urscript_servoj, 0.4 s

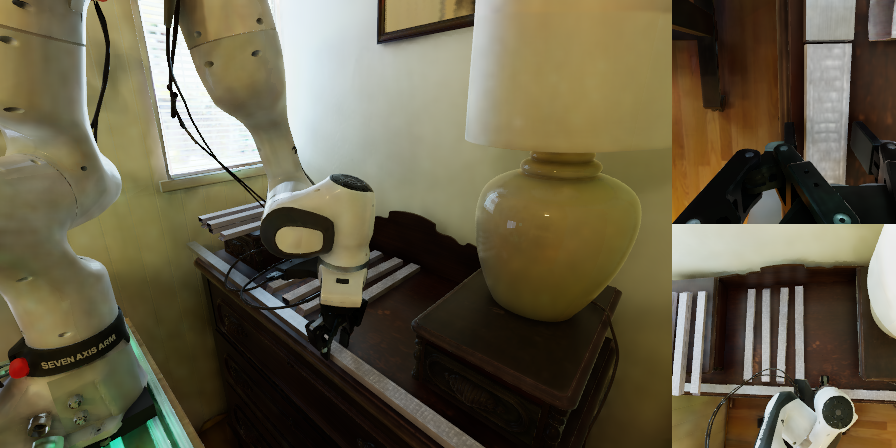R joints -44 15 15 -152 9 163 53, 357 -175 8, 0 13 -99, 100 0 0, 47. Camera 5 -563 463, 64 69 -35, 73 -68 -1
servoj([-0.7698, 0.2575, 0.2665, -2.6576, 0.1556, 2.8446, 0.9240])
rq_move(119)

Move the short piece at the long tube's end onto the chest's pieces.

servoj([-0.7655, 0.2654, 0.2630, -2.6448, 0.1538, 2.8315, 0.9254])
rq_move(121)
